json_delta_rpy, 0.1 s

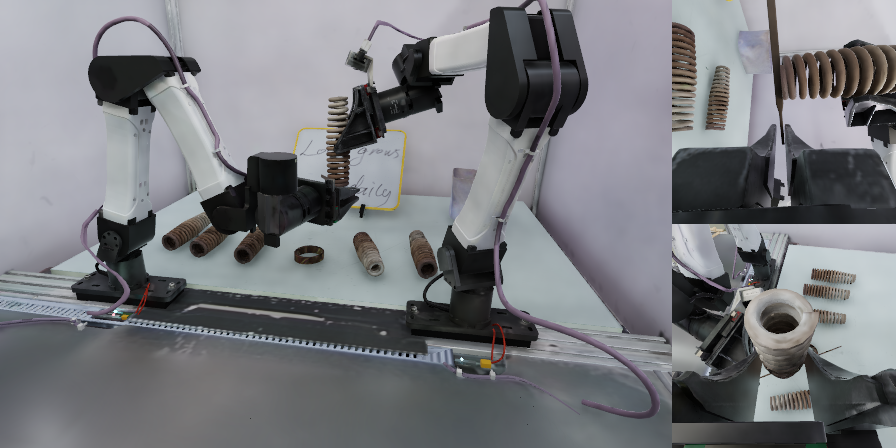R 170 -60 271, -20 93 -29, 98 20 -5, 48. L 121 -91 187, 95 -32 -1, 0 -4 100, 5. Camera -598 -197 403, 92 17 -36, 18 -98 0

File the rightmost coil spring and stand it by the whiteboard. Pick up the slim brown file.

{"right": {"position": {"x": 0.2, "y": 0.1, "z": -0.3}, "rotation": {"roll": 0.1, "pitch": 0.2, "yaw": 0.0}, "grip": 0.04}, "left": {"position": {"x": -15.7, "y": -3.6, "z": 0.0}, "rotation": {"roll": 0.0, "pitch": 0.0, "yaw": -2.1}, "grip": 0.00}}
